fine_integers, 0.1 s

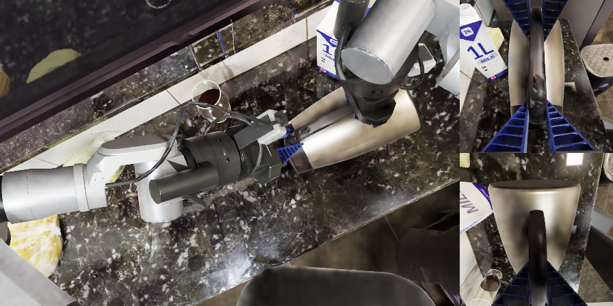R 407 -71 193, -2 2 -100, -90 -44 1, 19. L 358 31 175, 37 -72 -59, -89 -45 -1, 23. Camera 168 -10 984, 19 19 -96, 6 -98 -18
40696,-7124,19259,-26639,16580,407,1906,35819,3084,17528,20846,-12890,10648,2347

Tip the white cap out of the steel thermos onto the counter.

40380,-6140,20135,-26788,16495,-68,0,35420,3731,16608,20840,-12665,10696,0
